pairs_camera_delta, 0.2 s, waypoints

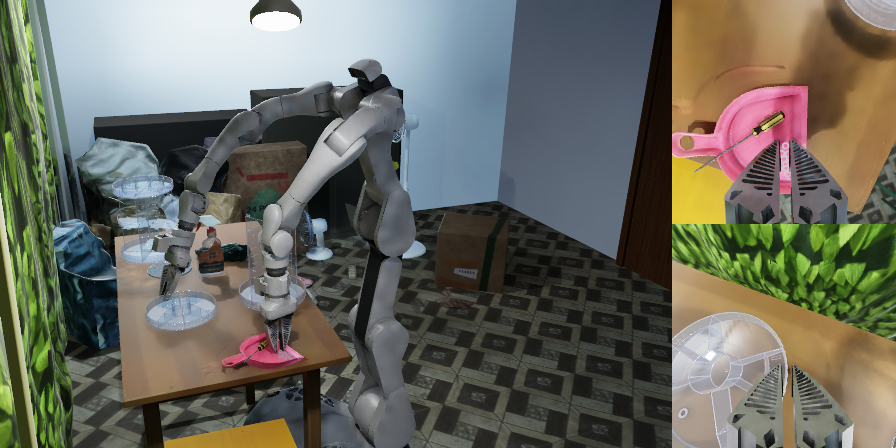R -585 244 2053, -30 95 4, -69 -25 68, 17. L -167 360 1754, 0 94 34, 77 -22 60, 16. Base. Camera 957, 0 -94 -34

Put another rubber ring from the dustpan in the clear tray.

R: position x=+0 y=+0 z=+0 rotation rx=-0.4 ry=+0.2 rz=-0.4 grip=+1 | L: position x=-1 y=+0 z=+1 rotation rx=-0.1 ry=+0.0 rz=-0.1 grip=-11 | base forward=-1 left=+0 turn_left=+0.0
